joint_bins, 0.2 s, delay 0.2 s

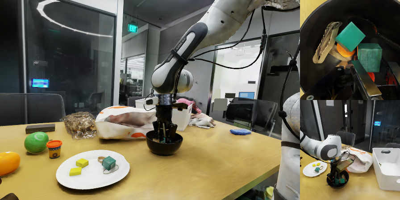R joints 10 2 -19 -141 -1 135 -86, 435 -73 45, -14 3 -99, -97 22 14, 35. Camera 91 481 320, 62 -77 -13, -77 -63 7

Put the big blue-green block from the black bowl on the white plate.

130 119 133 134 126 117 118 0
